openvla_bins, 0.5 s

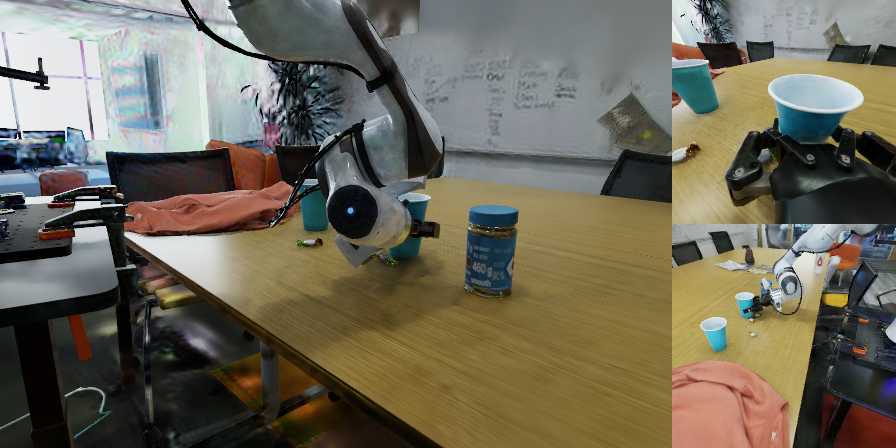R 144 12 898, 36 8 93, 93 8 -36, 82. Camera 267, 0 -97 -23

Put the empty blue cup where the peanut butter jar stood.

116 93 88 129 140 130 238
